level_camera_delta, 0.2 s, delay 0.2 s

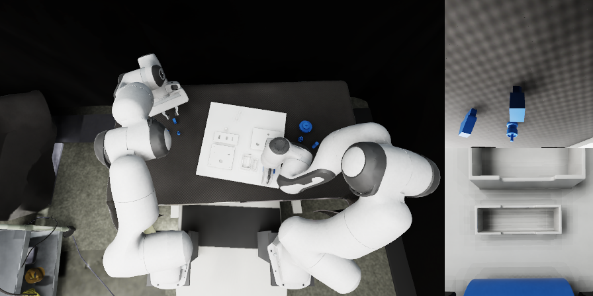R 198 1143 304, 0 100 0, 19 0 98, 76. L -243 1108 546, 29 74 -61, 91 -1 43, 27. Camera 1173, 0 95 32, 100 0 0

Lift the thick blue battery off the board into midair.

R500500500500500500446 L500500501500500500499
